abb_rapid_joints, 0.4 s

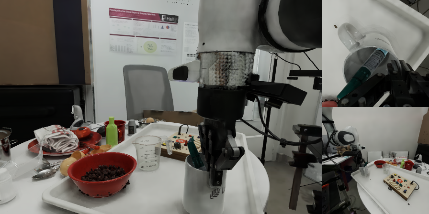R joints 33 25 -7 -147 8 171 -13, 397 182 108, 1 -1 -100, -54 84 -1, 5. Camera 358 505 293, 40 -90 -18, -91 -41 2
MoveAbsJ [33.1,24.7,-6.6,-146.9,8.3,171.5,-13.1], vmax, fine, tool0;
g_MoveTo 4.9;

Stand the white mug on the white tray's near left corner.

MoveAbsJ [29.8,27.6,-3.8,-146.3,9.0,173.9,-15.1], vmax, fine, tool0;
g_MoveTo 0.2;
